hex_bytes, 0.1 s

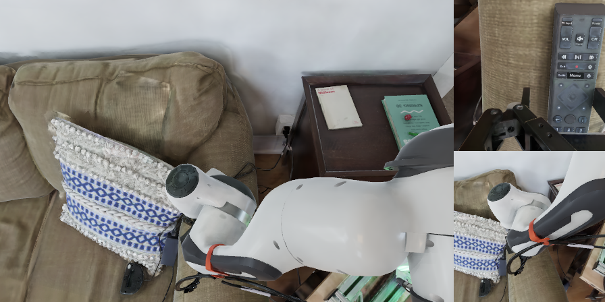R -30 884 247, 15 99 5, -98 16 -12, 68. Camera 965, 0 88 47, 100 0 0

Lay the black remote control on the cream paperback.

8028027FB80080080039E
